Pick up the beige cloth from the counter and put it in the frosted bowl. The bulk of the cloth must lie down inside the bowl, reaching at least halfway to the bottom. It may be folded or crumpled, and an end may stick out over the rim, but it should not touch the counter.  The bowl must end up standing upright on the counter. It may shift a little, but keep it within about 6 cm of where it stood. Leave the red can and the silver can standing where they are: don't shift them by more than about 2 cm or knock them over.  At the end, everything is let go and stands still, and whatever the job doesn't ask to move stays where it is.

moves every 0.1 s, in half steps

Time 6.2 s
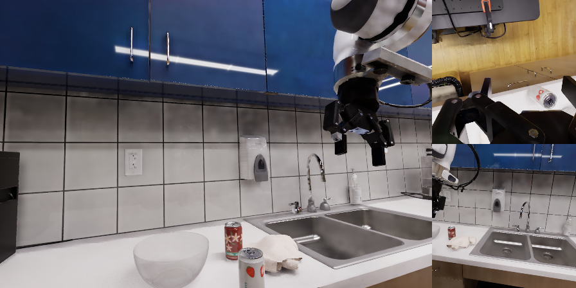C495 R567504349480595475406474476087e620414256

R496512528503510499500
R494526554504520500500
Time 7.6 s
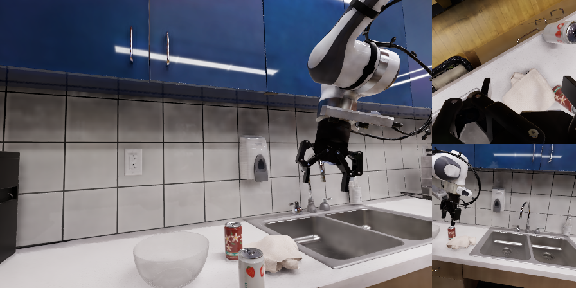C495 R564521381475597494404476511087e609409279

R486546593505534499500
R489538576505528499500
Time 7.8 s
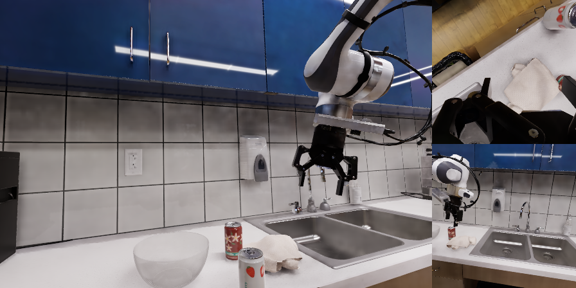C495 R563524386475597497405476518087e607409284

R488542578504530500500
R487546583505532499500
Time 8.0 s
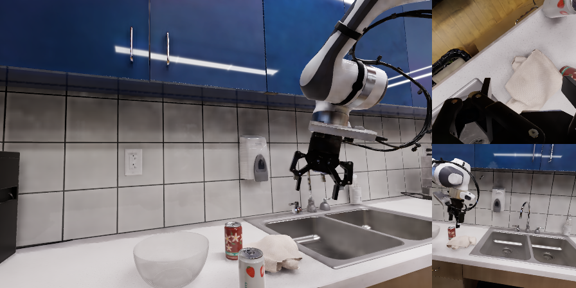C495 R562527391475597500406476524087e606409288

R487548587505534499500
R488542574504528500500
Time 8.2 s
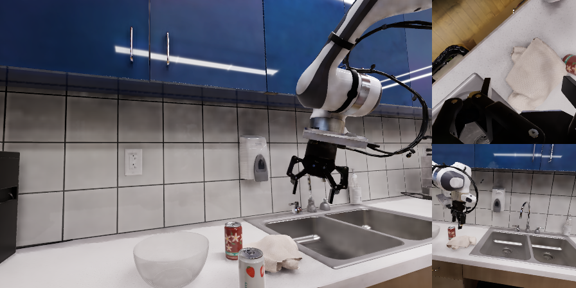C495 R562530396476597504408476530087e604410293

R489542567504524500500
R491538560504522500500
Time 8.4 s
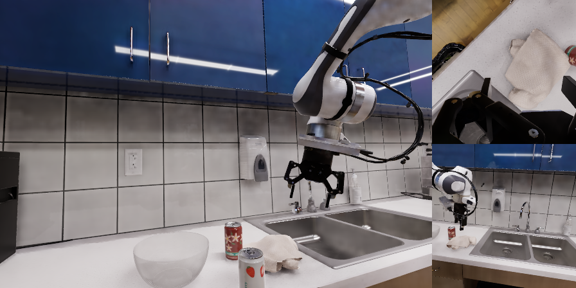C495 R561534400476597506409476534087e602411297

R493534553504522500500
R492528546503520502500
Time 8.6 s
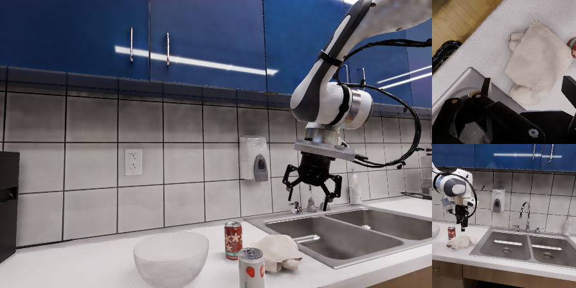C495 R561536403477597508411476538087e601412300

R492524539502516501500
R494518535502514501500
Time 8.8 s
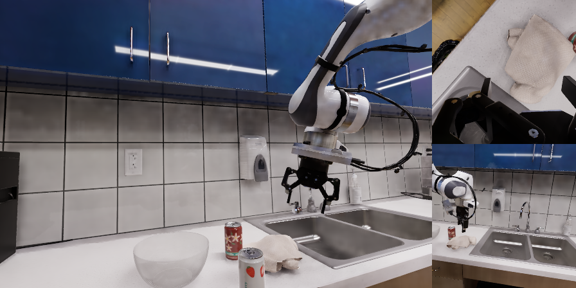C495 R561538405477597509412475540087e600412302

R493514533502512501500
R492514530503512502500
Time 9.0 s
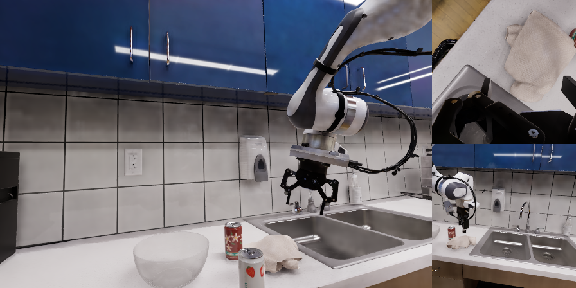C495 R561539406477597510413475542087e599413304

R493514528503512502500
R493514528502512501500
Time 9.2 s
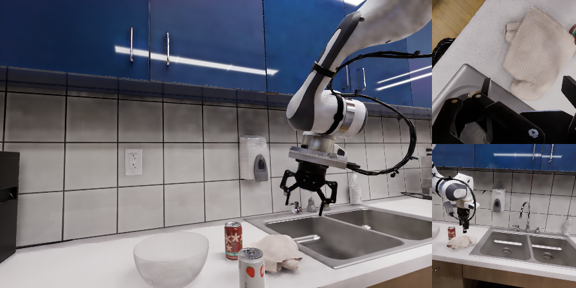C495 R561540408478597511413475543087e599413305

R493510524502510501500
R494506519502508501500
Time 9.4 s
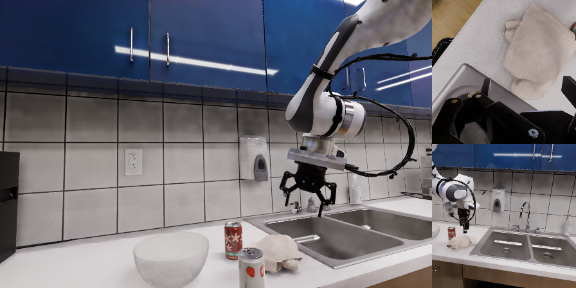C495 R560541408478597511414475545087e598414306

R494502515502506501500
R495500513
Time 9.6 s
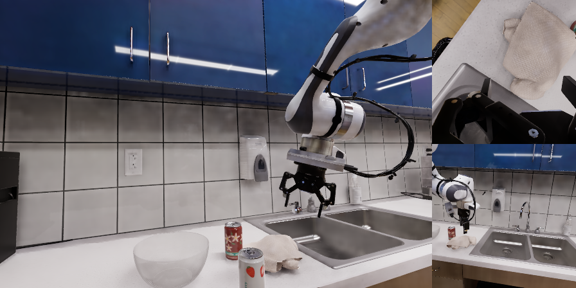C495 R560541409478597511414475545087e598414306

R496500511
R496500511
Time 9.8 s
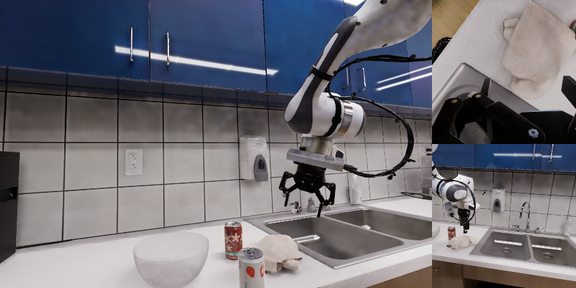C495 R560541409478597512415475545087e598414306

R495500509
R497502505
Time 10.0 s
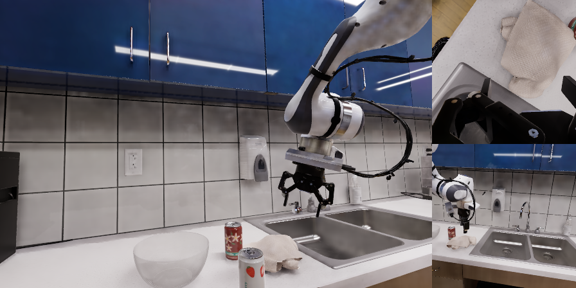C495 R560541410478597512415475546087e598414307

R500500504
hold
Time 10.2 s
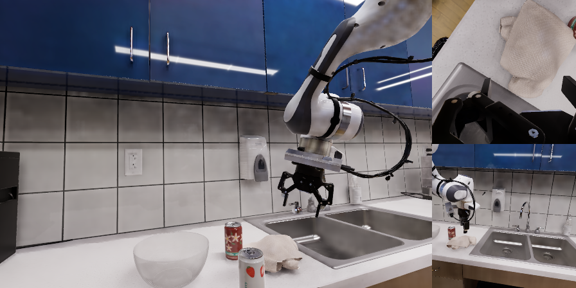C495 R560541410478597512415475547087e598414307

hold
hold
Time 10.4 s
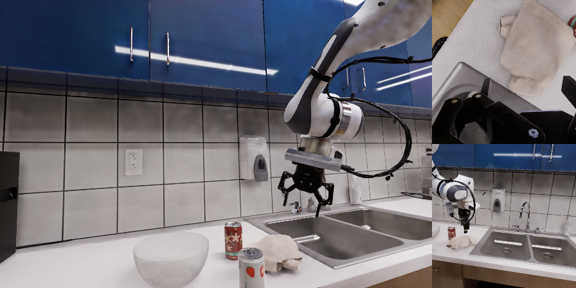C495 R560541410478597512415474547087e598414307

hold
hold
R500530496506500513478
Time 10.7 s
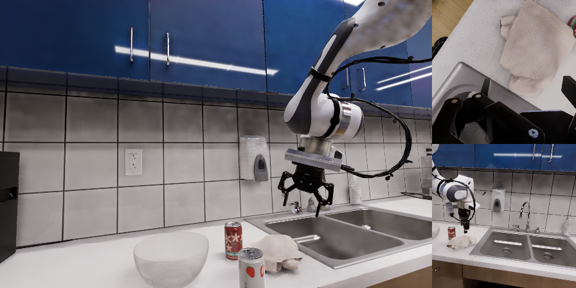C495 R559541411477596513416474547085e598414308

R501558494512500523478
R508562491511496520481
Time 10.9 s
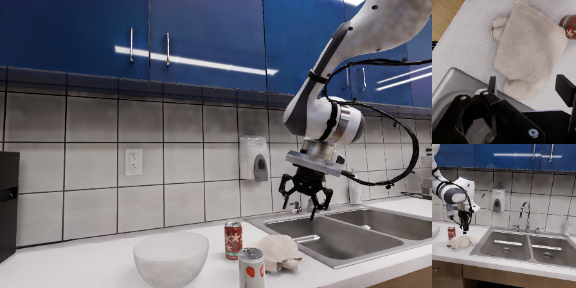C495 R558544411470594516419466548070e597415309

R517576487514494520490
R515554490514494512500
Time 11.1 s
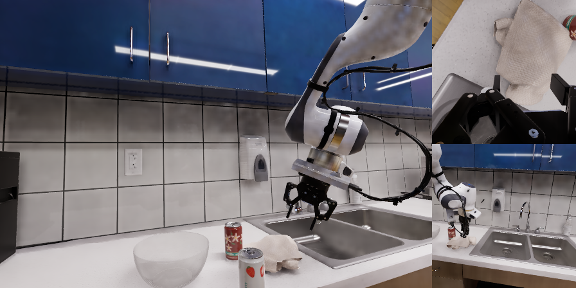C495 R559550410465592518421460547064e596416312

R512558491515494518500
R510544490514494512500
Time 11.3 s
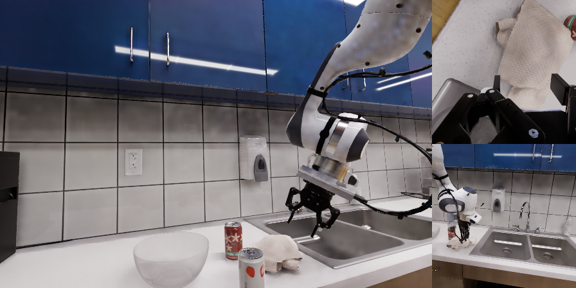C495 R559554410460589521424455546064e596417314

R509532492511492509500
R505542496514492512500
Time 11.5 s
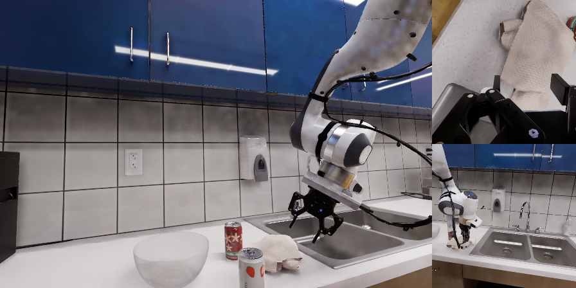C495 R559557409457587522425452545064e596418317

R497552501516494516500
R495556504517494519500
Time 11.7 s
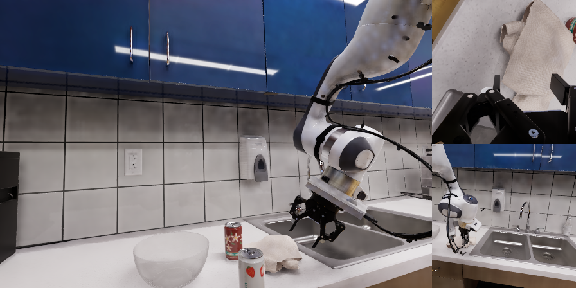C495 R559560408453584525428447543064e597420319

R490556513518494522500
R483546518517492523500
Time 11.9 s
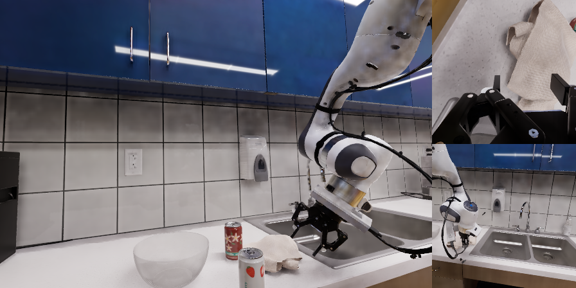C495 R559564408449581528430442542064e597422323

R479536520517492523500
R482524520517492519500
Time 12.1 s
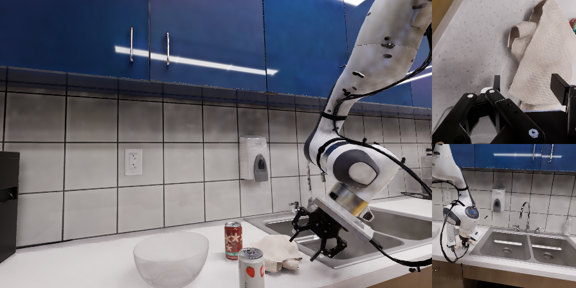C495 R557567409444577530434436540064e598424326

R484518516512494511500
R485512514509494508500
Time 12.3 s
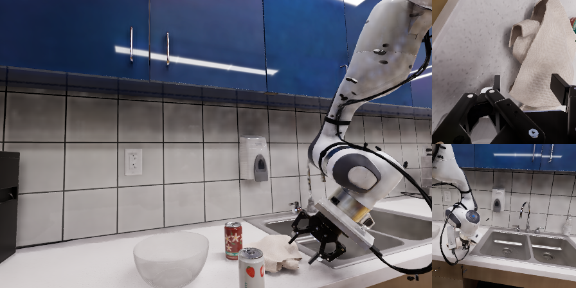C495 R557569410442575531436434538064e598425328

R483510513507494504500
R485506510506494501500
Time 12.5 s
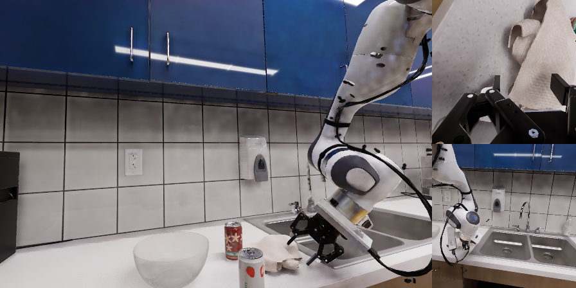C495 R556570411441574532436433538064e598426329

R491510508506494501486
R495512504504496500486
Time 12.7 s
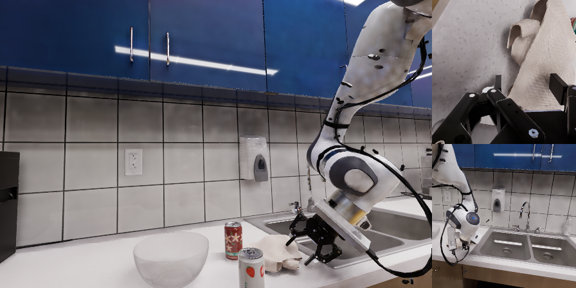C495 R555570411441574532436433538057e598427330

R498510503504496500489
R499508502504496500460
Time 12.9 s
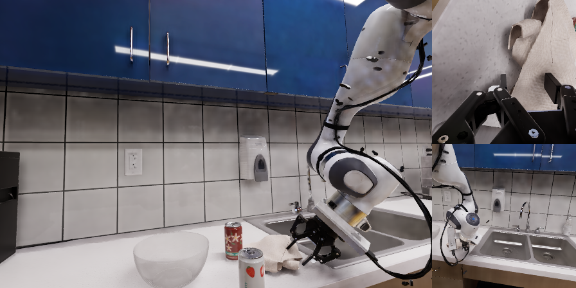C495 R555571411441574532436433538050e598427331

R499504502504494500460
R499500502504494500460
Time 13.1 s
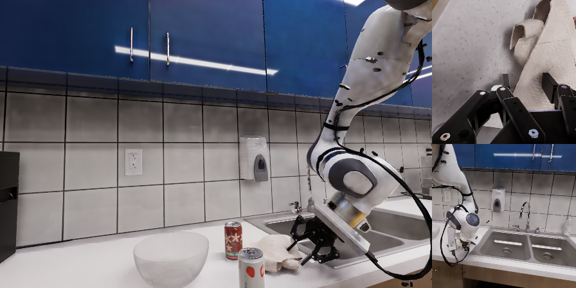C495 R555572411441574532436433538040e598428331

R499500502504494500460
R500500500504494500463
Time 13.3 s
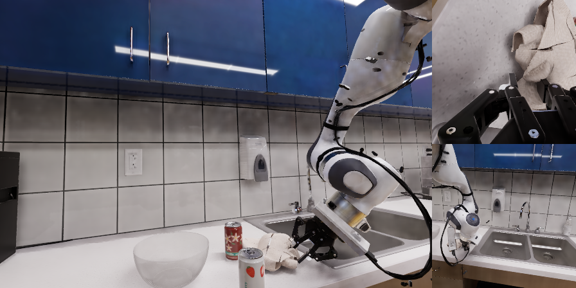C495 R555571411440574532436432537028e598428331

R500502500504496500471
R503502499503498499473
